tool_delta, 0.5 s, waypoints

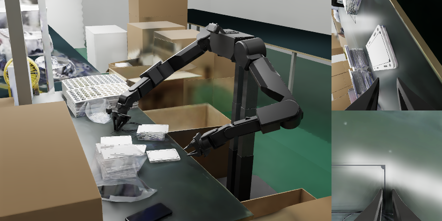R -270 823 1958, -31 90 -29, -68 0 73, 15. L 99 784 1598, -76 56 33, 51 83 -22, 27. Camera 836, 0 34 94, 100 0 0

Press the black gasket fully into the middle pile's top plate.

R500497500500500499485 L500499500500500500501
